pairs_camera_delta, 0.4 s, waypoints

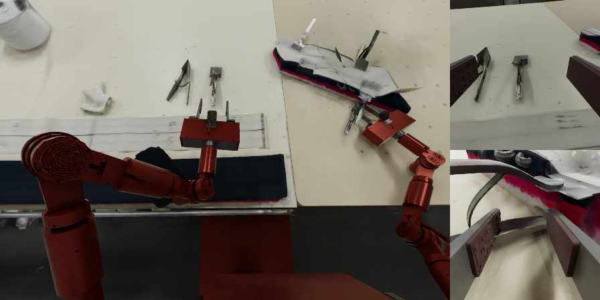R 577 -181 795, -47 -71 52, 87 -48 14, 40. L -36 -152 616, 4 -81 58, 100 8 4, 80. Camera 716, 0 -30 -95

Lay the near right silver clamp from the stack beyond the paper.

R: position x=-5 y=+5 z=+0 rotation rx=+0.0 ry=+0.1 rz=-0.1 grip=+16 | L: position x=-5 y=-3 z=+1 rotation rx=+0.2 ry=-0.4 rz=-0.5 grip=+1
